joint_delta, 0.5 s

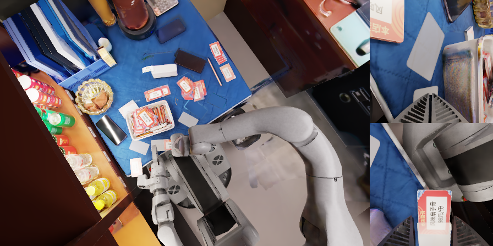R joints 10 -31 -118 -105 -73 46 20, 455 -9 38, 16 22 -96, -86 52 -2, 55. L joints 112 0 6 -121 -87 17 38, 495 80 17, 76 -29 -58, 53 -24 82, 0. Camera 432 -63 1080, 8 -6 -100, -56 -83 0

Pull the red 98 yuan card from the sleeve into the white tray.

R491503503504493500500502 L500500500499500500502503
